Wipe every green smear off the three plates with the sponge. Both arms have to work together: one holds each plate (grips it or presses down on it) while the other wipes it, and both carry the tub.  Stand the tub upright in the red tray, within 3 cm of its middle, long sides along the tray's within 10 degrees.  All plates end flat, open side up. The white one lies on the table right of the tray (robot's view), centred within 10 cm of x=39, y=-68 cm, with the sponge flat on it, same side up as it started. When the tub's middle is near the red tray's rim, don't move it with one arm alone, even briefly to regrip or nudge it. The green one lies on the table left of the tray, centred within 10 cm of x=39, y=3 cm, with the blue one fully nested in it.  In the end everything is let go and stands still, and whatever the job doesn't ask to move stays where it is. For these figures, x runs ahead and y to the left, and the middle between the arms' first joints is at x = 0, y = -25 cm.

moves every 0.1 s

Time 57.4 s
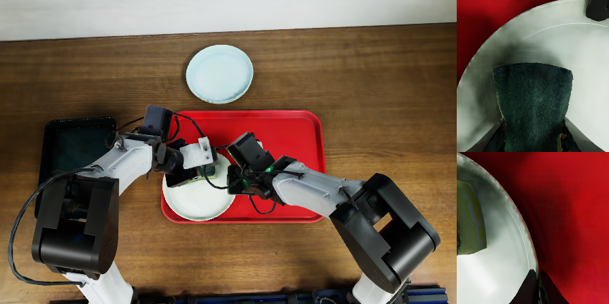C568 R502725317468592524595532505003 L479723325547588510519500402036

L510508498501524498490
L500508487500512498490
L491509476499502498490
L489510472497490498490
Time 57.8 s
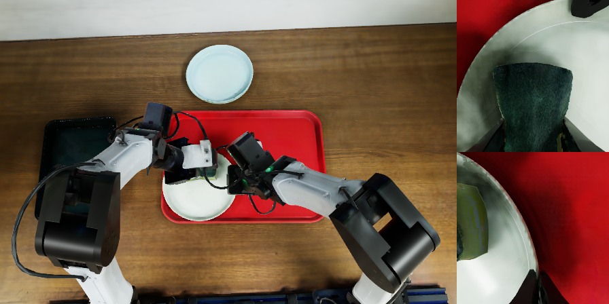C568 R502725317468592524595531505003 L479723324549586509509505401036

L489510472495482498490
L492511475493477499490
L493512476491474499490
L494513476490472500490
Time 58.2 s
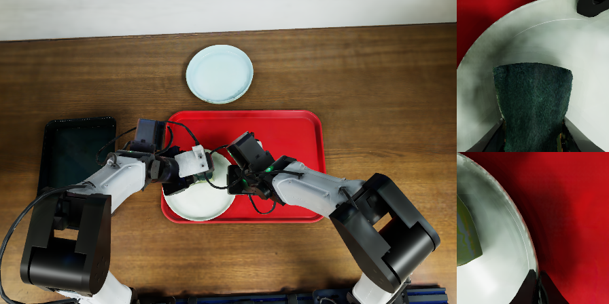C568 R502725317468592524595531505003 L477722322549585522530507405036

L495513475490471500490
L497513475490471500490
L499513476491471499490
L500513477491471499490
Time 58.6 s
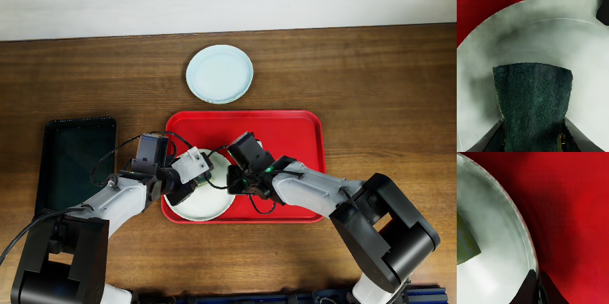C568 R502725317468592524595531505003 L477723319542584533555505417036

L499513478491471499490
L500512479492470499490
L499512480493470500490
L499512481493470500490
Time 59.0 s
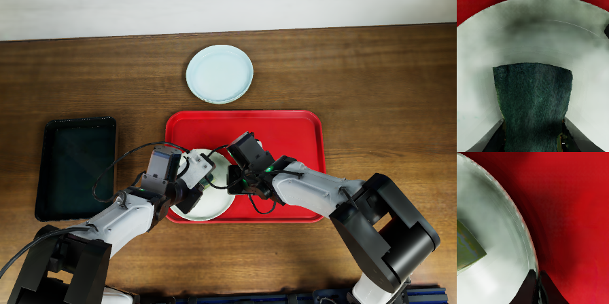C568 R502725317468592524595531505003 L479723316534585541576501435036

L498512482494469500490
L498512484495469500490
L498512484495469500490
L497512487496472501490
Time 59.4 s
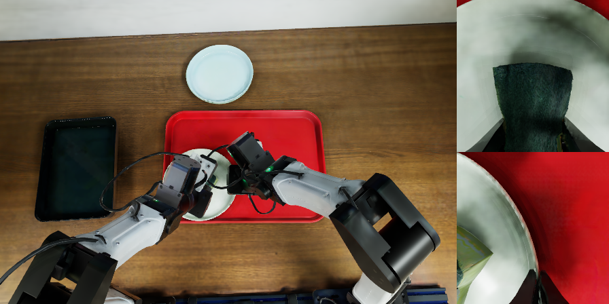C568 R502725317468592524595532505003 L481723313523585547590499457036

L495511488496476501490
L491510496497483502490
L488509503497489503490
L488508507497494504490
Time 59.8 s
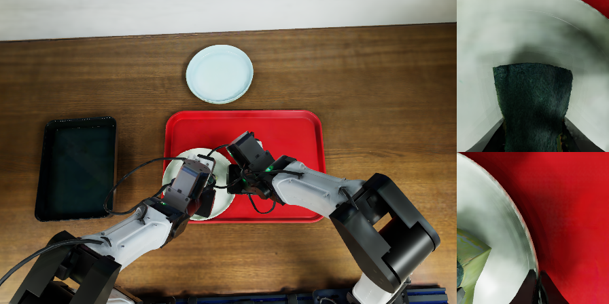C568 R502725318468592524595532504003 L482723313518586549596497471036

L489506509497496504490
L489506507498497504490
L491507502498498504490
L493508499498499503490
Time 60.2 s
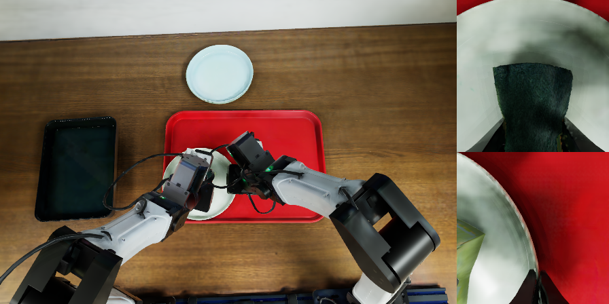C568 R502725318468592524595532504003 L480723316516586549596497474036

L494507499498500503490
L494507499498500503528
L495507498498500503528
L495507498498500503523
L497505499
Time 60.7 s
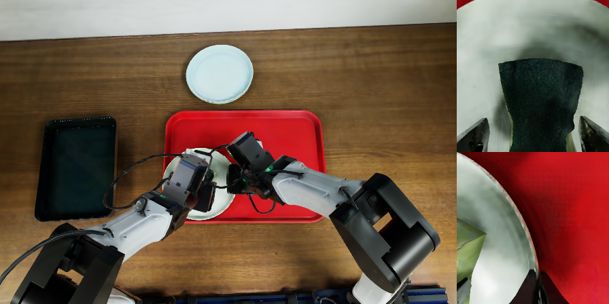C568 R502725318468592524595532504003 L479724315515587548596498474063

L498502500
hold
hold
L503491506502500499500
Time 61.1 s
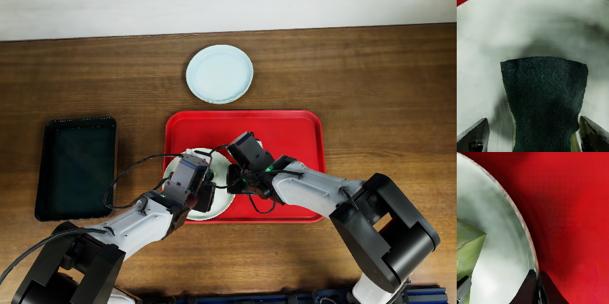C568 R502725318468592524595532505003 L479725316514587547596499474063

L505483511503500498500
L506471512504500498500
L506463510505500498500
L502460505505500498500
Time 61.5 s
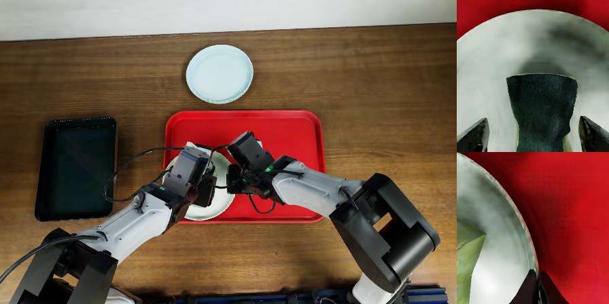C568 R502725317468592524595532505003 L480718317513587547596500474063

L499460501504500498500
L488467494
L480471491502500499500
R496490505502500501498 L475474488
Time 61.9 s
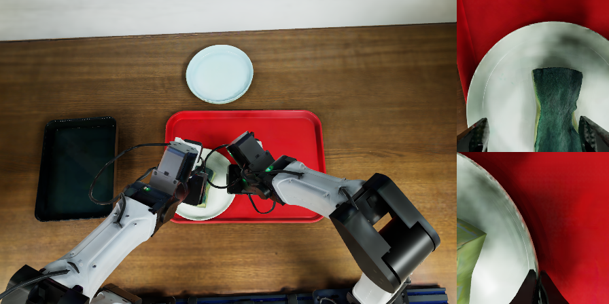C568 R502725317468592524595532505003 L473709315510587548597501476063

R491480510504500503498 L475478486500502498500
R491470511504501503498 L476478486500503498500
R491462511504501503498 L478478486500504497500
R496459505503501502498 L480475489501505497500
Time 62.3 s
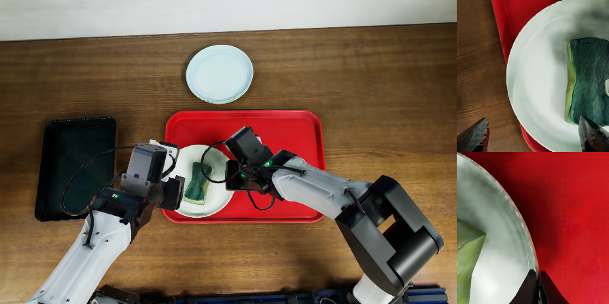C568 R501720318469592524595531504003 L462703311508589545598502479063

R499460502503501502498 L481472492503505496500
R502464498502501501498 L485472495504506496500
R503468497501501500498 L488474495504506496500
R500475501 L497482498503506497500
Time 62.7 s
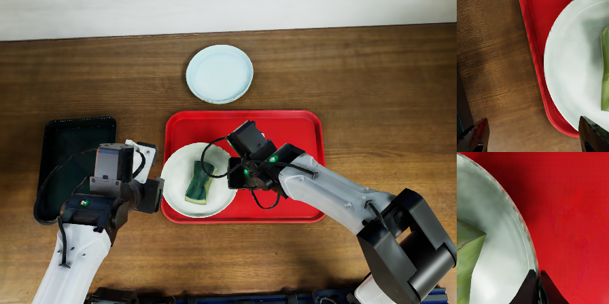C568 R503712316470593522595530504003 L453696308508589546598502479063

R497482504503501502498 L504488500503506497500
R496487505503501502498 L508492500503505496500
R497488503503501502498 L507494500502503496500
R497488503503501502498 L506494500502503496500
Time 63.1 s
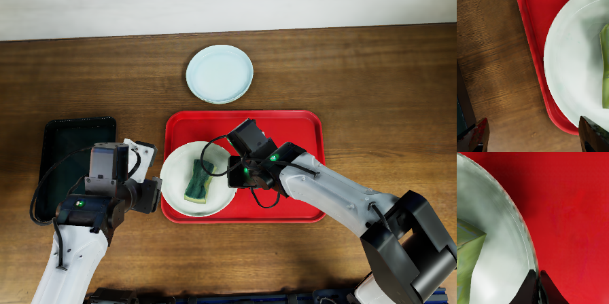C568 R503710316470593522595530504003 L453695308510588546597502476063

R497489503503501502498 L506494500502502497500
R498490503 L505495500502502497500
R498494503 L504496500
R499497502 L503498500
